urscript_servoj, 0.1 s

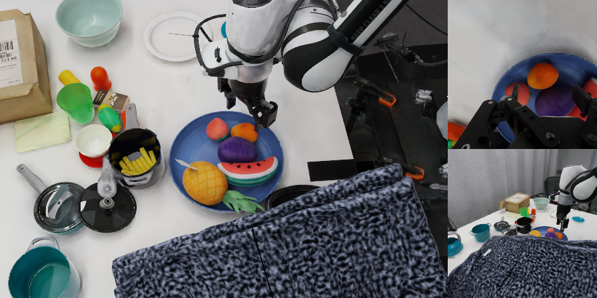R joints -11 12 10 -134 -4 147 -37, 521 -4 93, 0 0 -100, -65 76 0, 78. Camera 606 569 943, -3 -50 -86, -100 8 -1
servoj([-0.1920, 0.2068, 0.1808, -2.3328, -0.0694, 2.5578, -0.6520])
rq_move(30)

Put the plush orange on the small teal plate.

servoj([-0.1920, 0.2020, 0.1807, -2.3422, -0.0692, 2.5610, -0.6517])
